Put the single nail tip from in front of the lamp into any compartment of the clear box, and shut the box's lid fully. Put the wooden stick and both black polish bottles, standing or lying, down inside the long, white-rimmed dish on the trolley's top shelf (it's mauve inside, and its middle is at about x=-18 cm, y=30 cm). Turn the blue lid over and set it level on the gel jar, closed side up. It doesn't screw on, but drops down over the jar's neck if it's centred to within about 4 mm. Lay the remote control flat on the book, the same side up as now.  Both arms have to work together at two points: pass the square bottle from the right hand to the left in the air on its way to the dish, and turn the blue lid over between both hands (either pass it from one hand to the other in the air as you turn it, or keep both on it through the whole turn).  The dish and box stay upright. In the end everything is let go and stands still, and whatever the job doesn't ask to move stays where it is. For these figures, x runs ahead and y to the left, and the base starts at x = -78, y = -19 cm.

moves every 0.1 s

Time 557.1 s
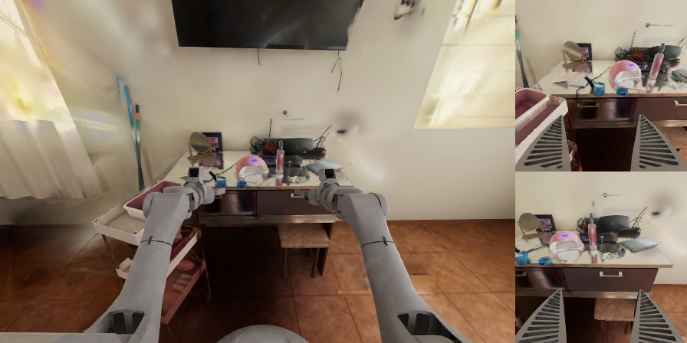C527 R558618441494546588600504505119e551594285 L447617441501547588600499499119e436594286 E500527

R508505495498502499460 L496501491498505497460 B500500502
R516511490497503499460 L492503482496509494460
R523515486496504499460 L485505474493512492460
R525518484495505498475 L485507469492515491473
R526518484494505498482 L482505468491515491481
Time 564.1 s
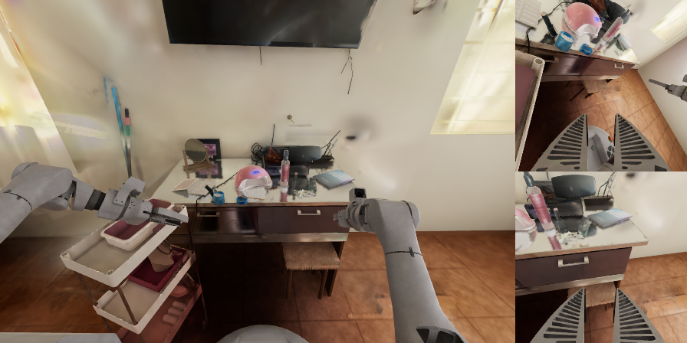C526 R591634424510565575599502485049e560591284 L435618396570562535571439465047e394546288 E500527

B522503500
B522503500
B522503500
B521503500
B521503500
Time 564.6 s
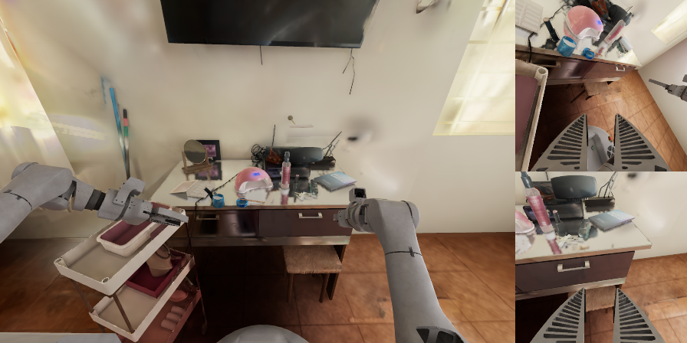C527 R592640423511565575599502484049e559597283 L436624397571562534571439464047e394552289 E500527

B521503500
B522503500
B522503500
B522503500
B522503500
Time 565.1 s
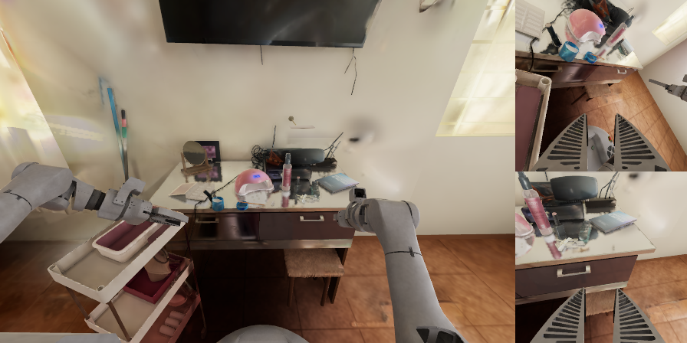C526 R589642422511565575599502484049e556600282 L433626395571562534571439464047e391554288 E500527

B522503500
B521503500
B521503500
B521503500
B522503500
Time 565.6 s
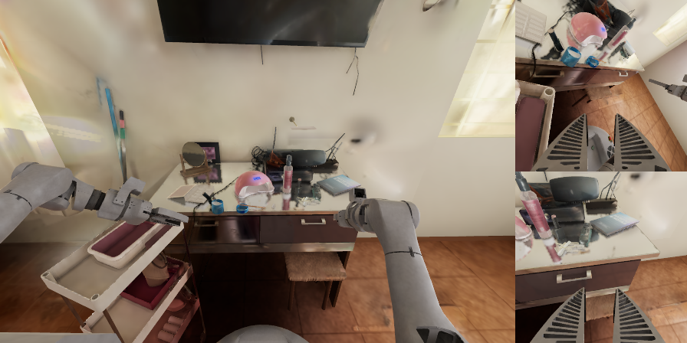C526 R589639422511565575599502484049e556597283 L433623396571562534571439464047e391551289 E500527

B522503500
B522504499
B522504499
B522504500
B522503500
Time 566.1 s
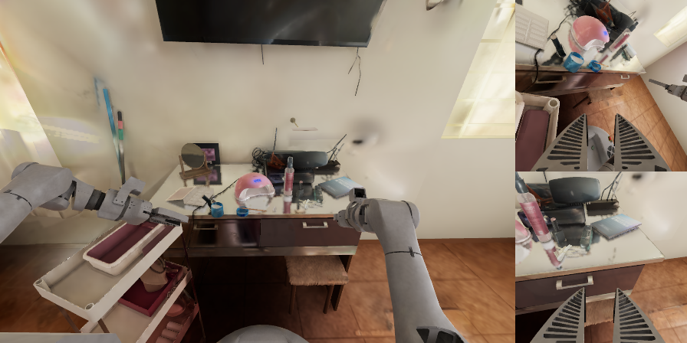C527 R588637423511565575599502484049e555595284 L432621397571562534571439464047e390549290 E500527

B522503500
B521503500
B521503500
B521503500
B521503500
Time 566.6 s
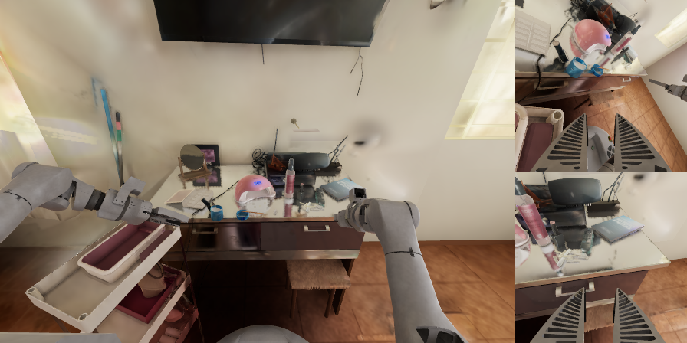C526 R587636421512565575599502483049e553594282 L431620396571562534571439463047e388549289 E500527

B522503500
B522503500
B522503500
B522503500
B522503500
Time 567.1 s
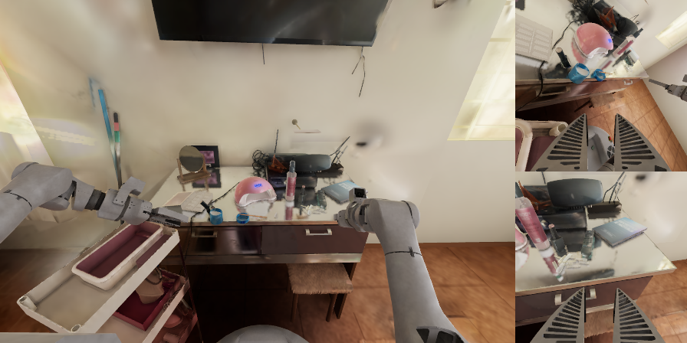C527 R587644420511565575599502484049e554601280 L431628393570562534571439464047e389556286 E500527

B522503500
B521503500
B521503500
B521503500
B521503500
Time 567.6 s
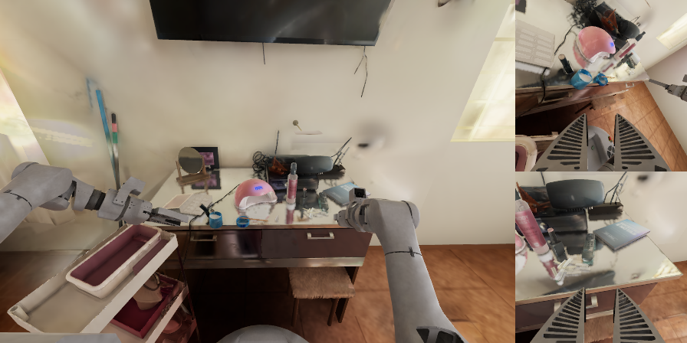C527 R587640420511565575599502484049e554598281 L431624394571562534571439464047e389552287 E500527

B522503499
B522503500
B522503500
B522503500
B522503500
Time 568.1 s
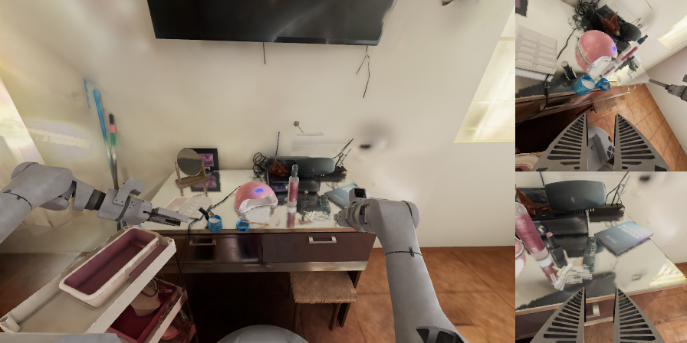C527 R588638421511565575599502484049e555596282 L432622396571562534571439464047e389550288 E500527

B521503500
B521503500
B521503500
B522503500
B522503500
